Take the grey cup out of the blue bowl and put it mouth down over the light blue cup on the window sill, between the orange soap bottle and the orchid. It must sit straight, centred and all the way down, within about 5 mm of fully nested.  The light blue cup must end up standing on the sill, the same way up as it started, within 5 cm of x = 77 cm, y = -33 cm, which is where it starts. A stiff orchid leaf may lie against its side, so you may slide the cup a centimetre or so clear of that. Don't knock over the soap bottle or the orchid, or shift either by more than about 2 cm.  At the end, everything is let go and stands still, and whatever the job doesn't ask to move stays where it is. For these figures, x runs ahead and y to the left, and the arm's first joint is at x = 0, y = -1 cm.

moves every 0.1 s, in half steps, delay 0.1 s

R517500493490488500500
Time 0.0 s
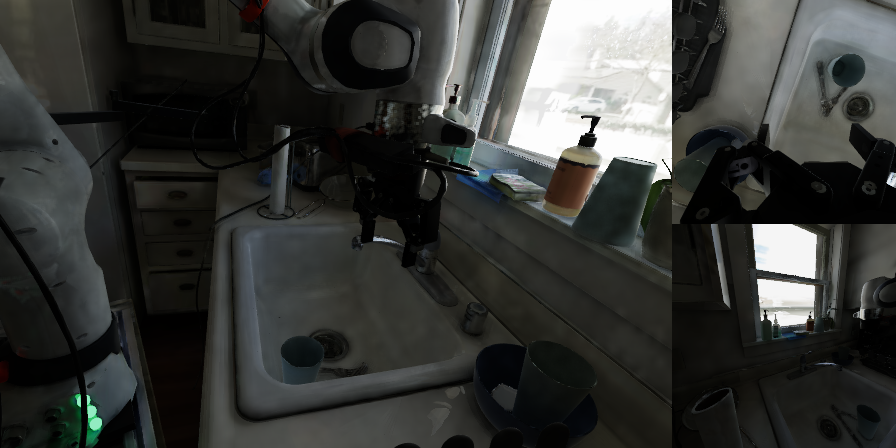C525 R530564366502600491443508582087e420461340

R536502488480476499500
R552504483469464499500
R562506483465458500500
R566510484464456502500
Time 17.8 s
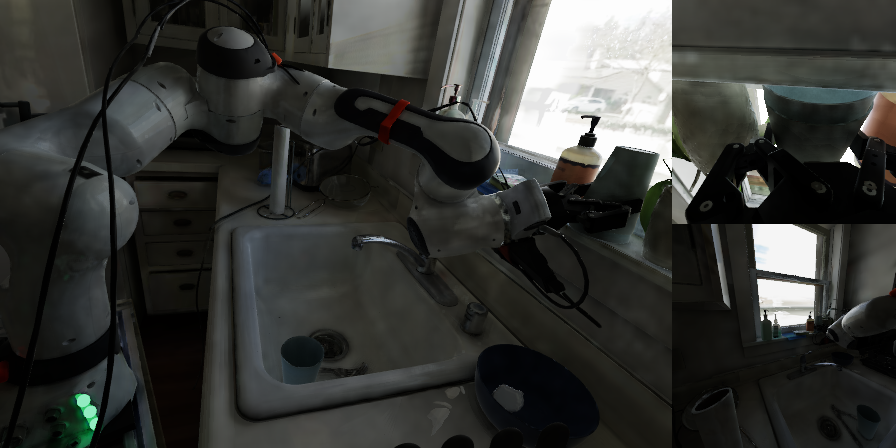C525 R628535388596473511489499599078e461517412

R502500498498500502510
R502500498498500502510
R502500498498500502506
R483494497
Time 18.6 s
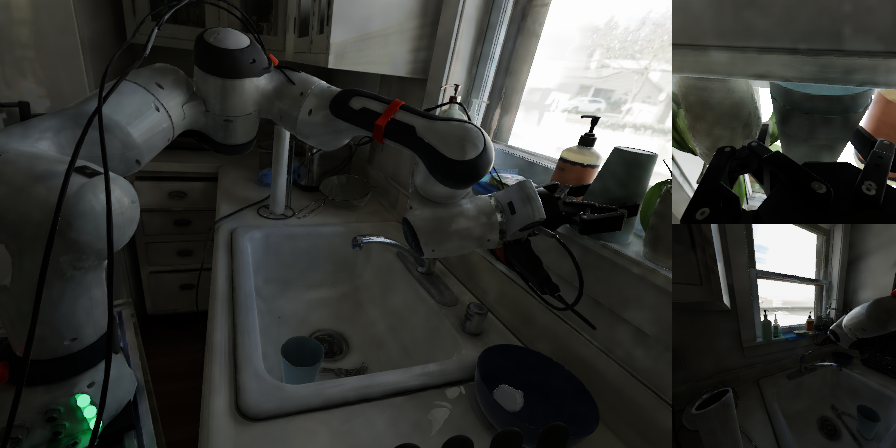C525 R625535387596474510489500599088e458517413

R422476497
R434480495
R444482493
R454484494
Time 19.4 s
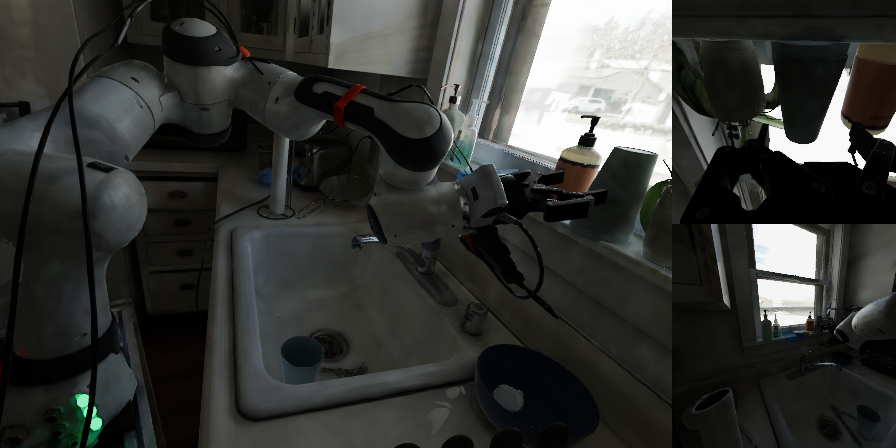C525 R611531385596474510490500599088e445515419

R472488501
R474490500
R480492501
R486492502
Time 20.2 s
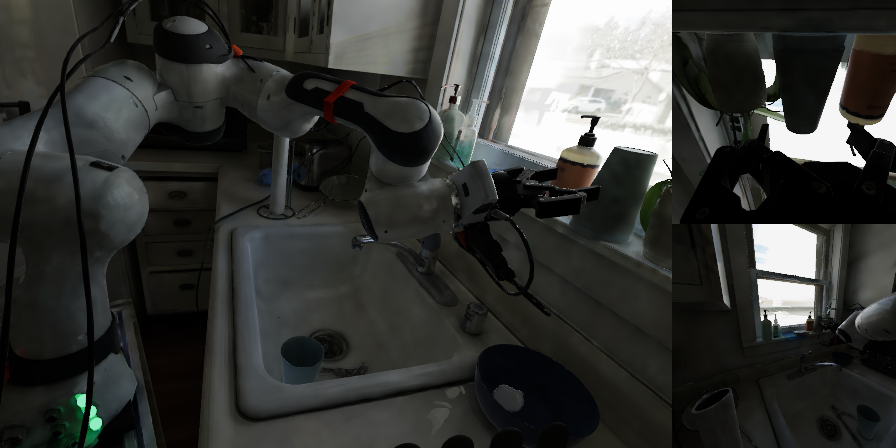C525 R607530385596474510490499599088e442515419

R492494503
R494496501
R496498501
hold
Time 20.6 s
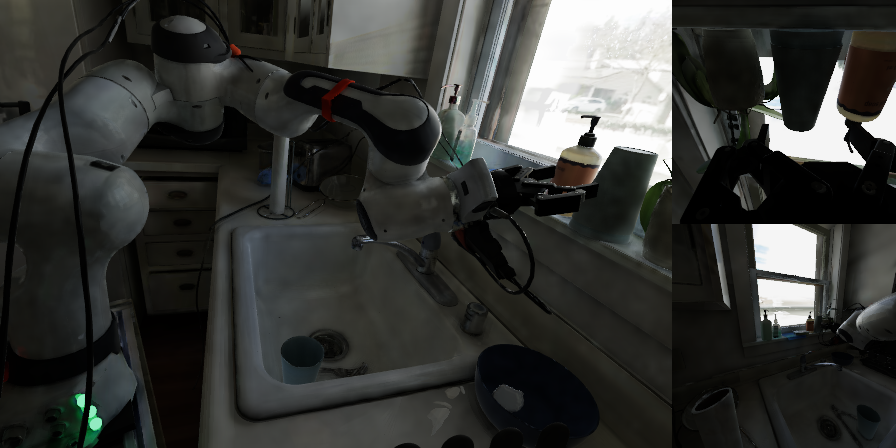C525 R606529385596474511489500599088e441515420

hold
hold
hold
hold
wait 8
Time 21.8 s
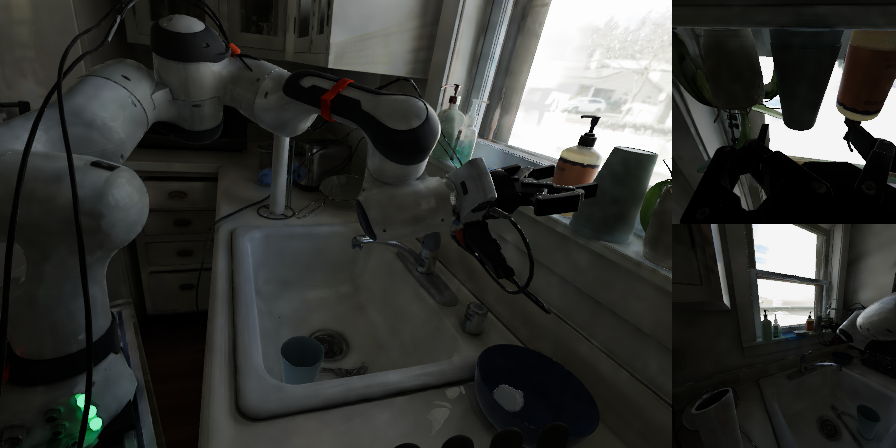C525 R606529385596474511488500599088e441515420

hold
hold
hold
hold
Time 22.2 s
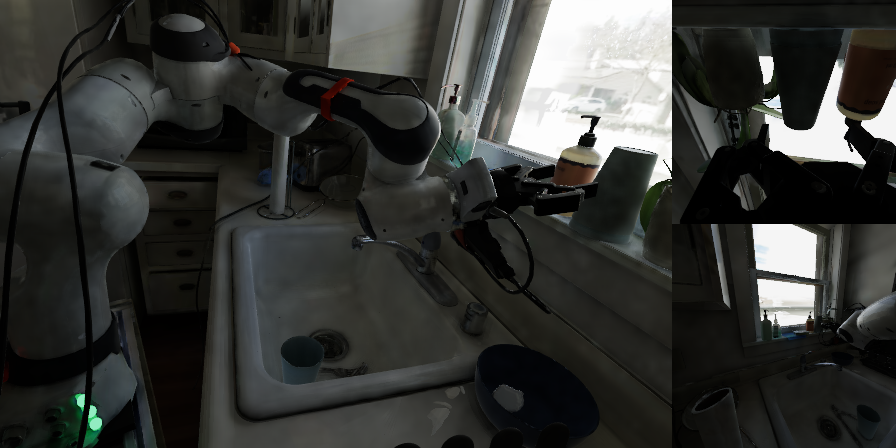C525 R606529385596474511488500599088e441514419

done
